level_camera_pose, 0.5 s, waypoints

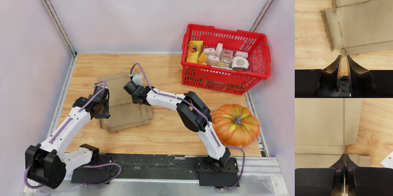R -70 903 526, -16 75 65, 97 1 22, 1. L -231 834 381, -4 90 43, 100 2 5, 13. Camera 952, -1 87 50, 100 2 0
R482726381484575565597501522001 L442708345496590543600502505013

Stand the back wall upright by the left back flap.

R483726380483563576598501522000 L446705367516584552596499473006
